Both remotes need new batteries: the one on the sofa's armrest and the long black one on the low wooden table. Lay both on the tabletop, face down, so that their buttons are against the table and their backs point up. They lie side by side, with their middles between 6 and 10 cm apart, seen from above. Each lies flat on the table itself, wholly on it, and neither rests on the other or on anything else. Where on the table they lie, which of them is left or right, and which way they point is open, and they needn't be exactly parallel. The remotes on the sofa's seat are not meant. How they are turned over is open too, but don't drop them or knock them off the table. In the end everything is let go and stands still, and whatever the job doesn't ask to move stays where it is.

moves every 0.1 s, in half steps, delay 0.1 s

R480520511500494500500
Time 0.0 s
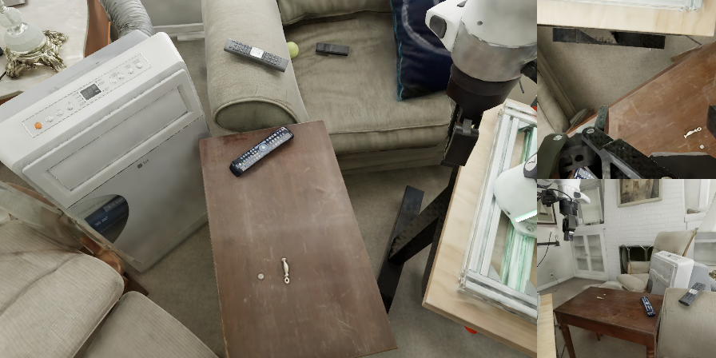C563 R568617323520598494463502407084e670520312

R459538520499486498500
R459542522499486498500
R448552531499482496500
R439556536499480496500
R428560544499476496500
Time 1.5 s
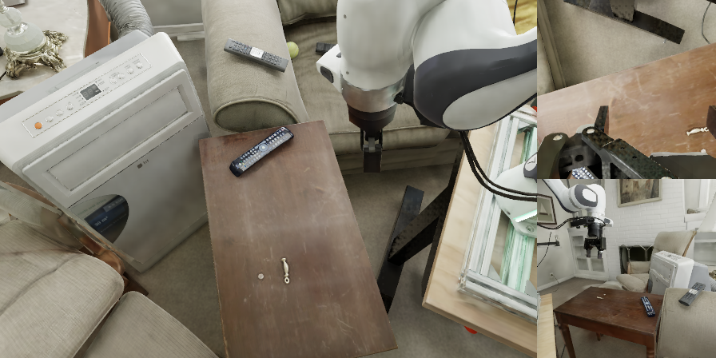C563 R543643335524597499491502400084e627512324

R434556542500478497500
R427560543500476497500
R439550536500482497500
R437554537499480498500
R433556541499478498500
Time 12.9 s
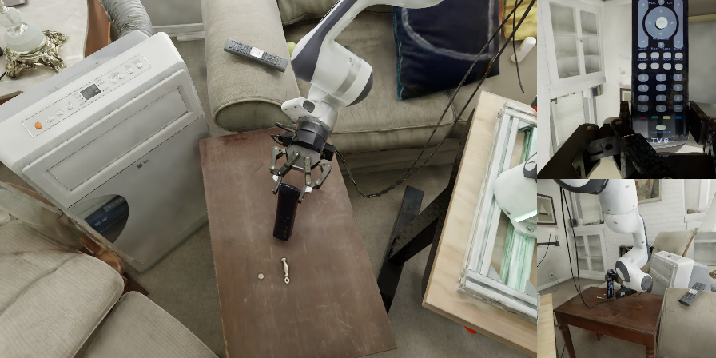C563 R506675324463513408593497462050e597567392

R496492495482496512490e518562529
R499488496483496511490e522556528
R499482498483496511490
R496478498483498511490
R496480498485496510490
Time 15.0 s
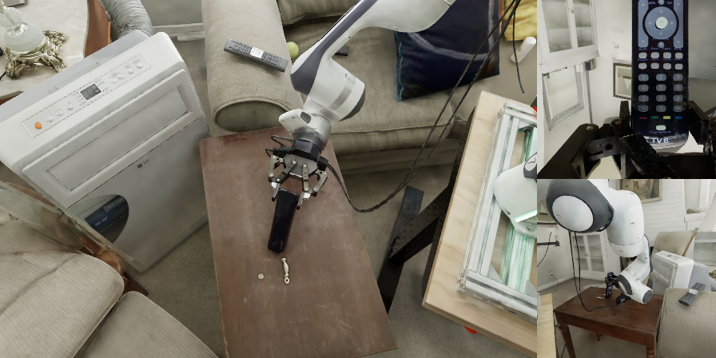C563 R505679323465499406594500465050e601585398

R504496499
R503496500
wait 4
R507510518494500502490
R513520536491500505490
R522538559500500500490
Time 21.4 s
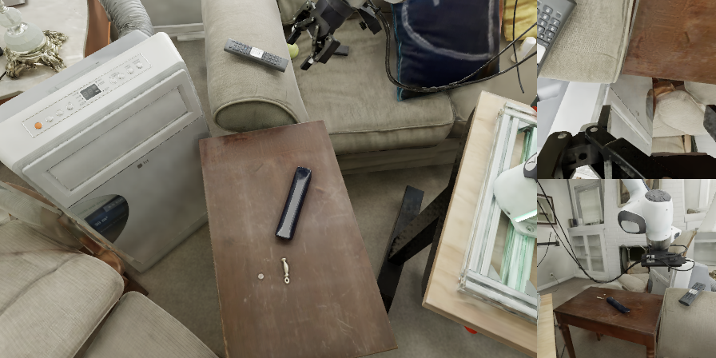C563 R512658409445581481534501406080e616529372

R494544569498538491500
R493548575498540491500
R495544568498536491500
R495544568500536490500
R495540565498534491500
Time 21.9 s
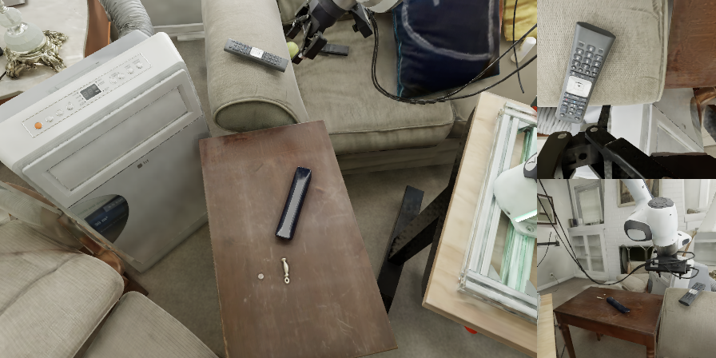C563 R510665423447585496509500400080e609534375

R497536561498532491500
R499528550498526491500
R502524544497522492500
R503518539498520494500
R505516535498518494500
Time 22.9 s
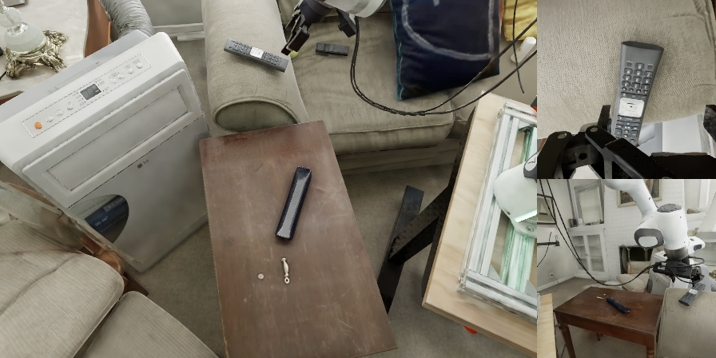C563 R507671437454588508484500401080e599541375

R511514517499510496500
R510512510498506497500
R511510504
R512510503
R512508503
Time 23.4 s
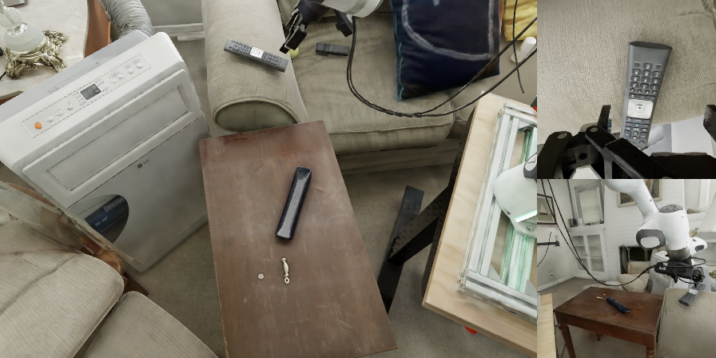C563 R507672440455589509481500402080e597542375

R514508502
R511508501
R509506498
R506502498
R503500498
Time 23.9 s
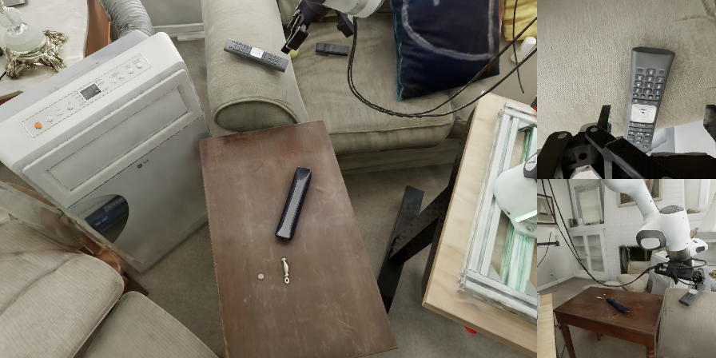C563 R508673440455589509479500402080e597542375

R503498498
R503498498
R503498498
R503498498
R503498498
R502498496
R500498497
R500496497
R500496497
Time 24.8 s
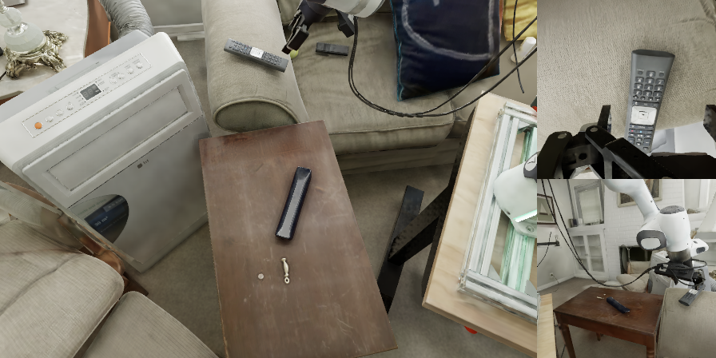C563 R509673440455589509479499402080e597542376

R500496497
R500496497
R500496497
R500496497
hold
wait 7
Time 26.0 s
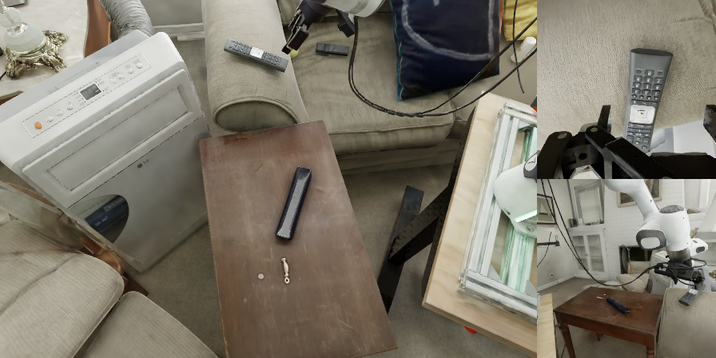C563 R509673440455589509480499402080e598542376

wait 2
R493520501503502508500
R486538498505506516500
R478562502508510527500
R475586510512512534500
R474602518511514537500
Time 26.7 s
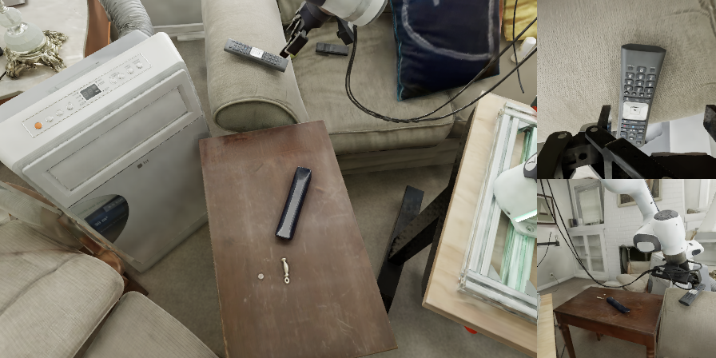C563 R507675437449585511479499402080e603546382

R474608528510518538500
R476604534505516529500
R476598537503516520500
R478584533502512509500
R477568526502510503500e479584512
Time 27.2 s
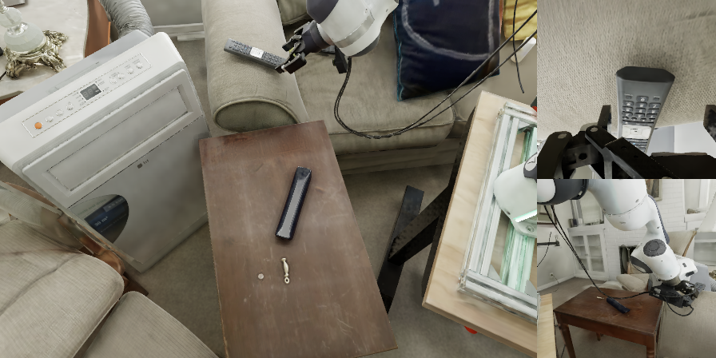C563 R504688438434574515476499403080e620573403

R483548521503508500500
R489536519503508498500
R497534518502510496500
R500534516502510496500
R501534514502510496500
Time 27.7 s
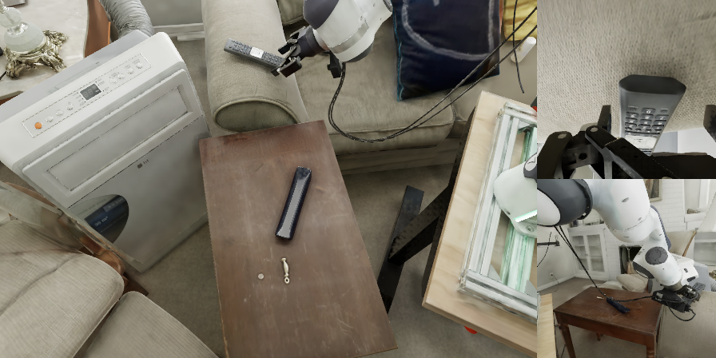C563 R501691439432572516476499403080e620580405

R503536513502510496500
R503534510502508496460
R501526507500506497460
R499514506499504498460
R501504504500502500460
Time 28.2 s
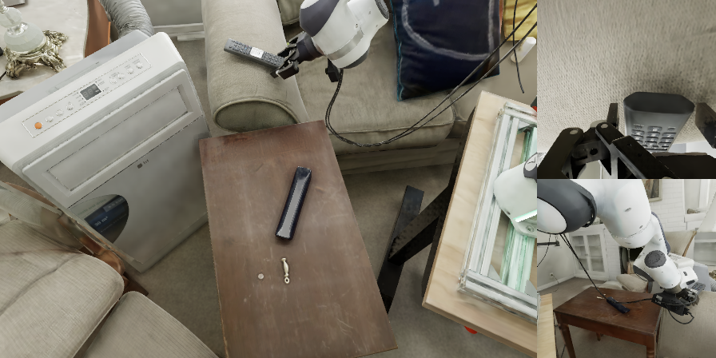C563 R501696440435573519472500404063e618583404

R502496503500500500460
R503494500500500500460
R502466493499496496460
R503436488498492491460
R502412468495484478490
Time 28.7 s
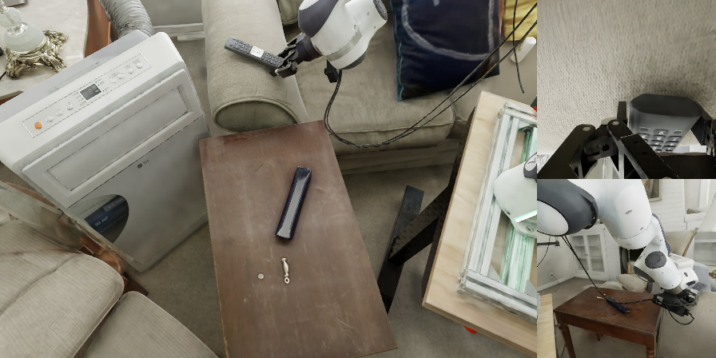C563 R501696441435573520471500404054e615581403

R503392446490474465490
R507388435491470456490
R509378434494470451490
R512376432496472450490
R522396421496472450490
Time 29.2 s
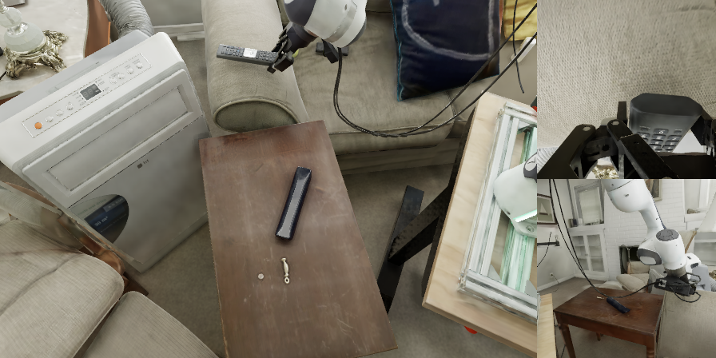C563 R497684434449586507489501401054e596555385

R536428417495472448490e470412376
R548456419496472447490
R550472425496472447490
R544474427497472448490
R531472427500472449490
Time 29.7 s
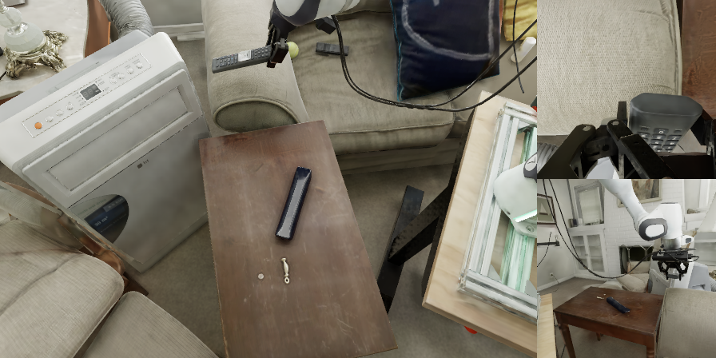C563 R498670422477597501508503400054e586540361

R522470429501470450490
R519472431504470451490
R519476434507470451490
R519480437508470453490
R517486438510468451490
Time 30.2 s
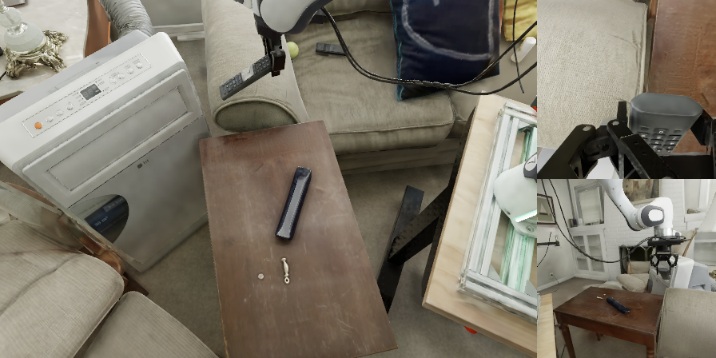C563 R499665410506600504528503404054e582539351

R514494440513468452490
R512500444514470450490
R510508446515470452490
R510510446518470452490
R509514447521470453490
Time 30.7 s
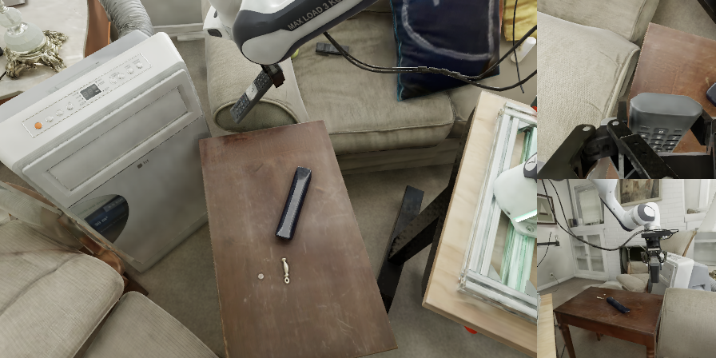C563 R500661398530593519547503412054e576542343

R509516447522470454490
R509518447524470456490
R510520448525470454490
R513524449528470455490
R511528450529470456490
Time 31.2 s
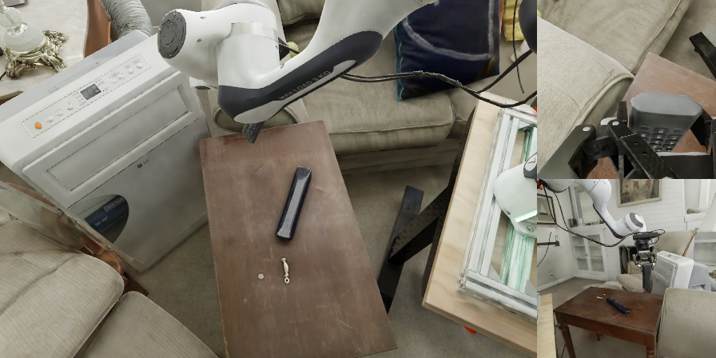C563 R499663387546579542565503424054e569549332

R510532448532472459490
R511534450533472461490
R511538450536472461490
R511540450536472461490
R511546450537474463490
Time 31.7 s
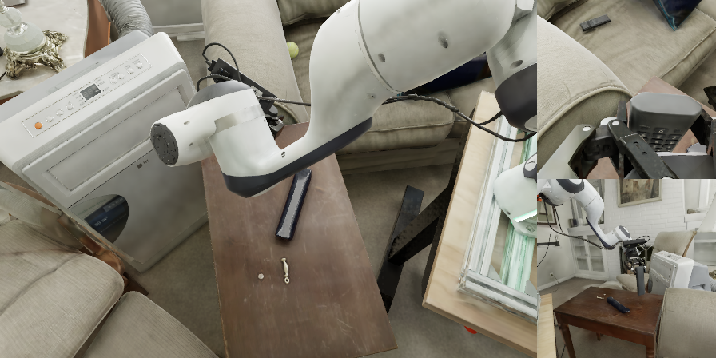C563 R499668377548557566579503439054e563560319

R511550450541474465490
R511550456539476469490
R511548463536478471490
R512540470531484475490
R513526484522492480490
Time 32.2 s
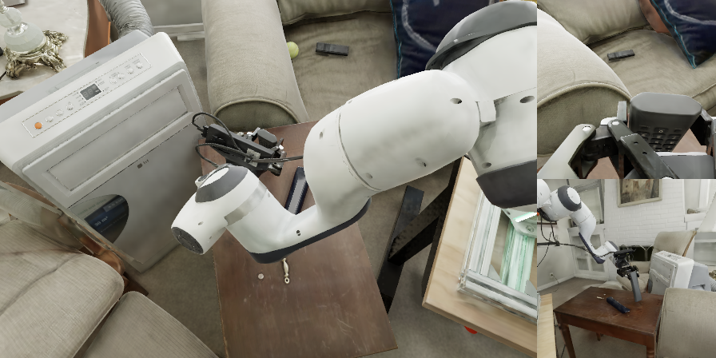C563 R498676367541534584589503455054e560574307

R514520492518496483490
R516518495514498486490
R516516495514498486490
R519516492514498486490
R521518491514498486490
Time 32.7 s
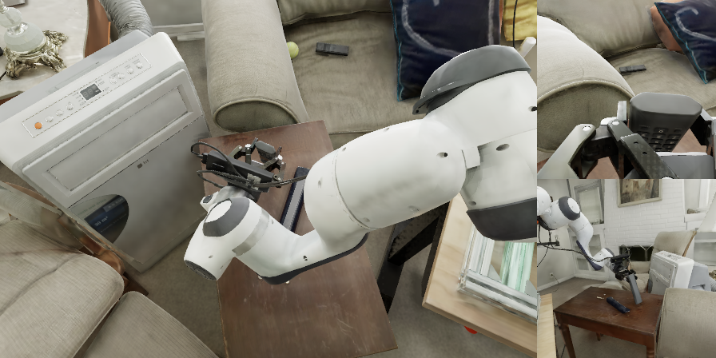C563 R497680363535522591593503463054e560584301

R523518490513500487490
R524518491512500486490
R525514496510502487490
R524508501508504488490
R524504504506504488490
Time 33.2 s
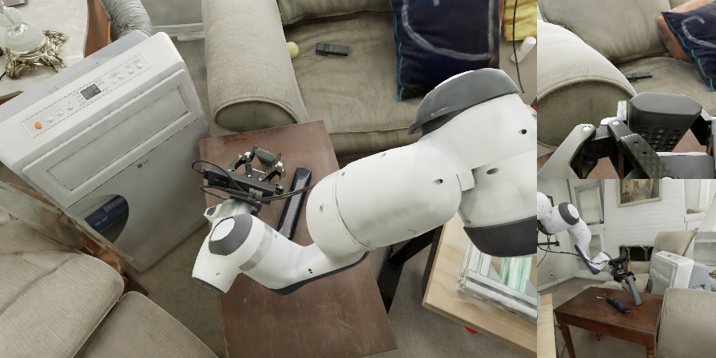C563 R496683361532516594595503468054e560589299

R525502506504506489490
R525502506503506490490
R527502504503506490490
R524504504501506492490
R517506502499504493490
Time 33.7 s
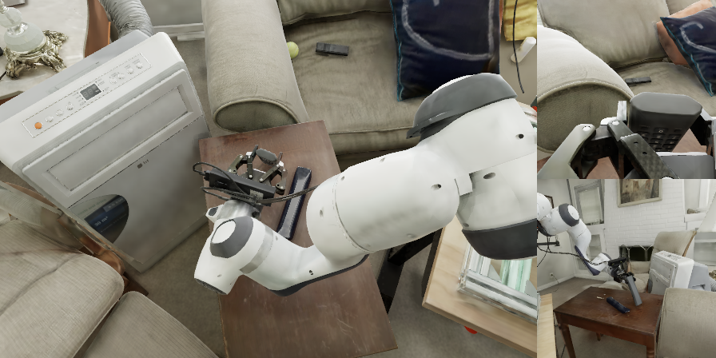C563 R497683361532513594594503467054e560590298

R513506500498504494490
R506504498496504495490
R503502498
R502502496
R502504499
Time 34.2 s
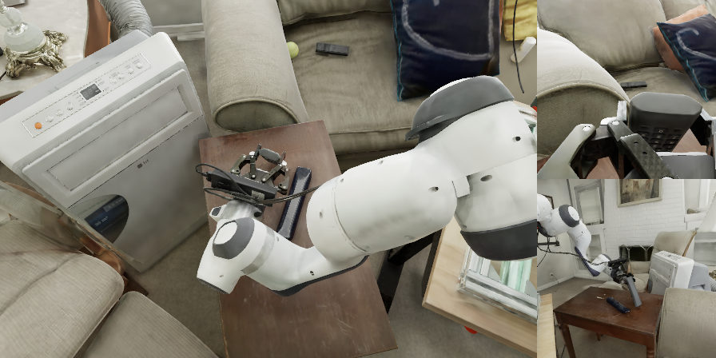C563 R499683361533511594594500466054e560591298

R503504498
R503504500
hold
hold
hold
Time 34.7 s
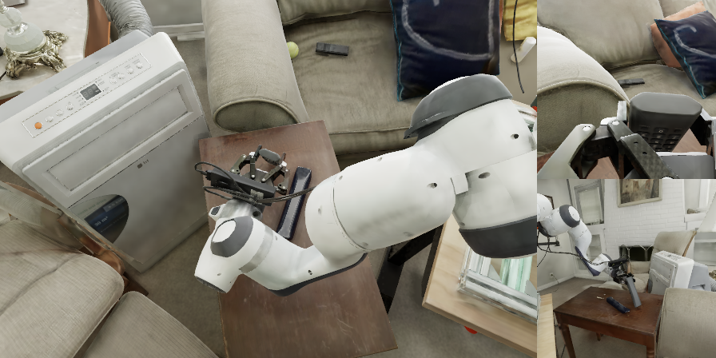C563 R499684361535512593594500465054e560592299

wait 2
R493512482
R488524466
R480542447490498503490
R472556433481498508490
R473554437476498509490
R472566433469498512490
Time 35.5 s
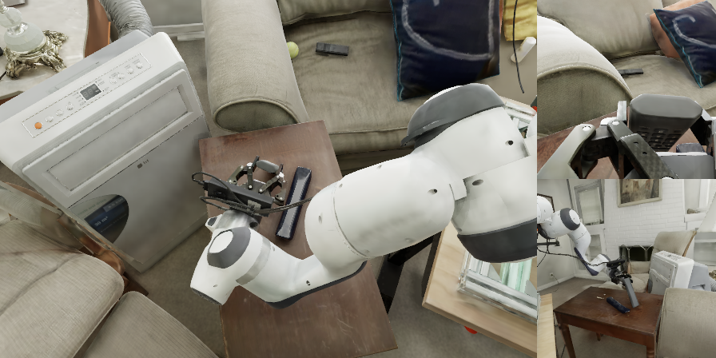C563 R497687354535517592594500465054e560595299

R469576432463498514490
R471576441463498514490
R472584443458498515490
R475590443457500516490
R481580454463500514490
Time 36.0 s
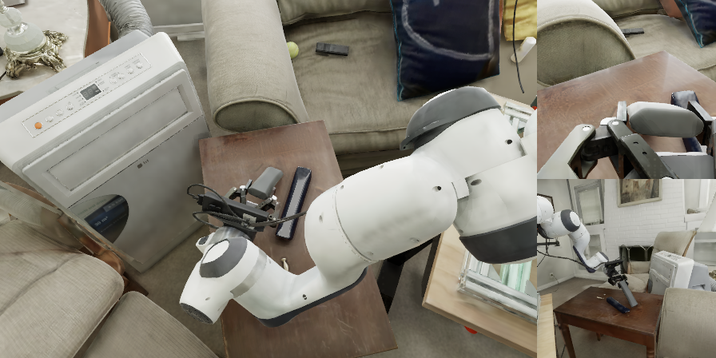C563 R492697342532536587594499465054e560595299

R484580457461500516490
R484584457460500517490
R486586460460500517490
R490580465462502517490
R496572473472502512490
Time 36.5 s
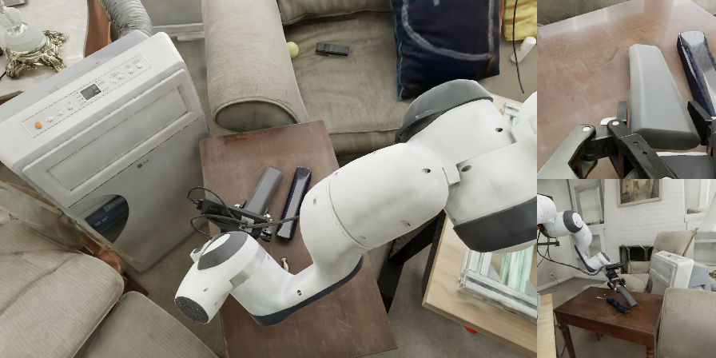C563 R488710334529557577594498466054e559595302

R501564476480500511490
R502556480486500508490
R503554482491500507490
R503546485495500507490
R501536489495500507490
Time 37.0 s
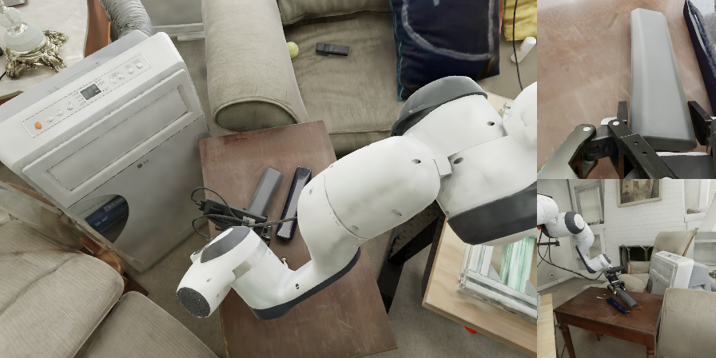C563 R488718332528565571594498466053e559596304

R500530490495500507490
R498526491496502508490
R499524493496502508516
R499524493496502508516
R499522496497500505516
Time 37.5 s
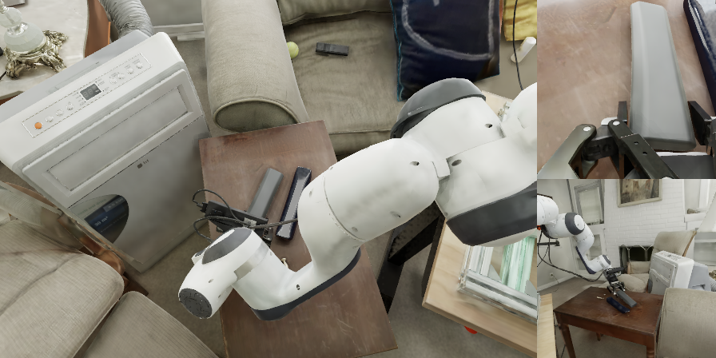C563 R488719331527565571594498466053e559597304

R502514499500500503510
R502478499
R499444496
R493400482502500499511
R492362471502500499511
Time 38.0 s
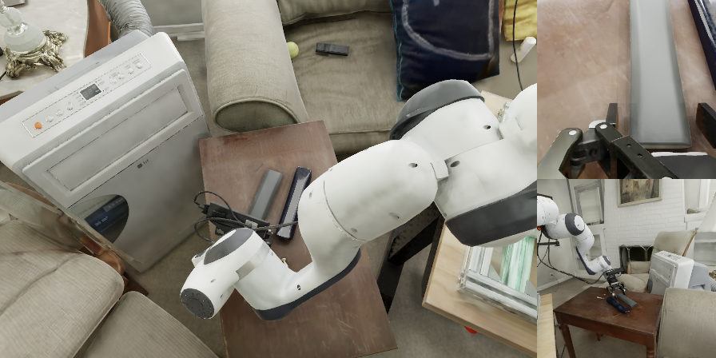C563 R487721330526568569594500465070e559596304

R496336457502500496509
R503324446502498493500
R514366460503498490500
R519390467503496490500
R521410475504496489500
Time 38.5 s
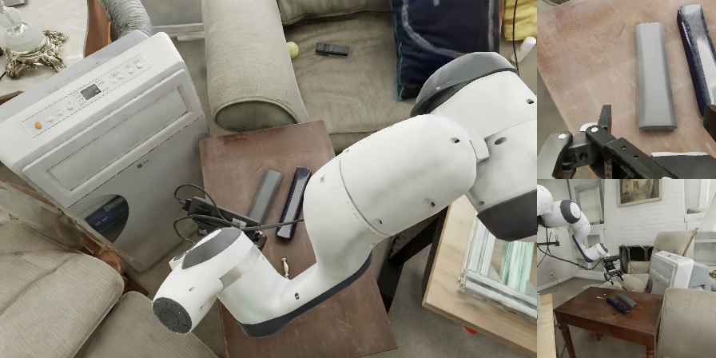C563 R481698321524569568593504464080e560583301

R523436487504496489500
R523452494504498489500e507466502
R523466500501498489500e504474505
R522474505503498490500
R517474509503496490500
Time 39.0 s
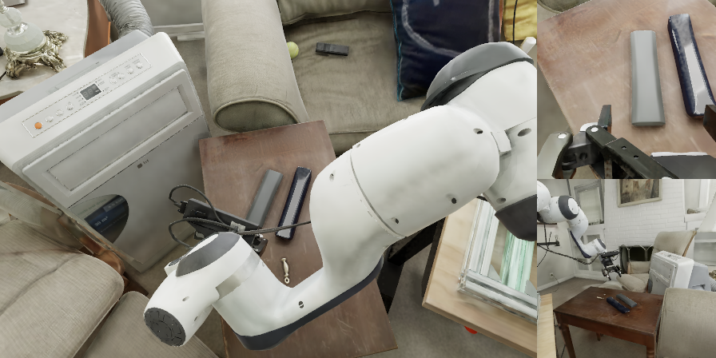C563 R482691318525569568593503464080e561578300

R516474510504496492500
R512476508502496493500
R507480505502496496500
R504488505
R501494504
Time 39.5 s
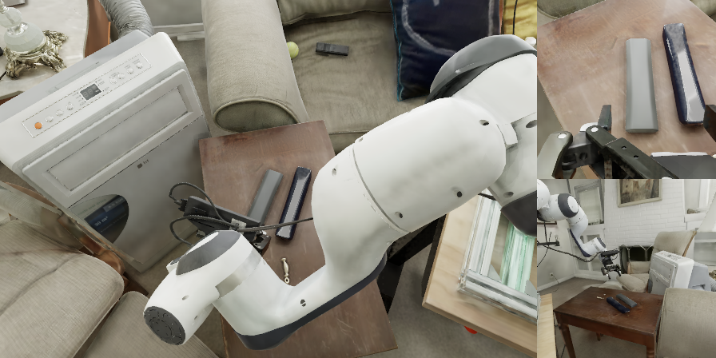C563 R484688319526567569594500465080e561576301

hold
R498504501
R497504500
R496504498
R494504499
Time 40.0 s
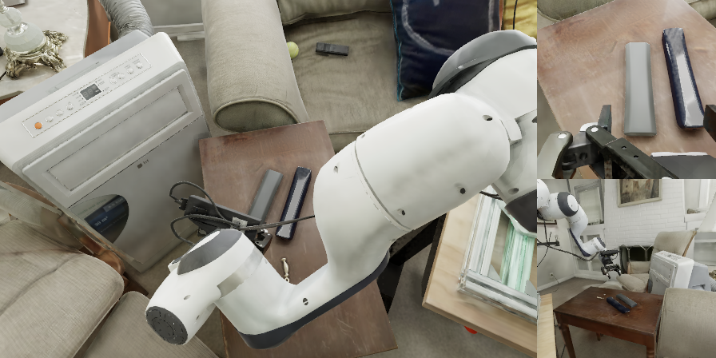C563 R484688319526567570594499465080e562575301

R494504499
R494504499
R494504499
R494504499
R494504499
R494504499
R496504498
R496504498
R496504498
R496504498
R496504498
R497504500
R497504500
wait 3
